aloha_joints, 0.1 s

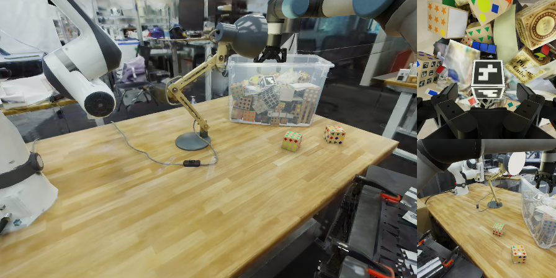R joints -223 -37 38 -91 -90 2, 700 -467 240, 0 0 -100, -70 -71 -1, 85. Camera 368 486 431, 51 -71 -49, -82 -57 -2
[-3.891, -0.646, 0.669, -1.595, -1.570, 0.032, 1.00]

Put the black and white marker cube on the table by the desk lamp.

[-3.887, -0.637, 0.659, -1.589, -1.570, 0.036, 1.00]
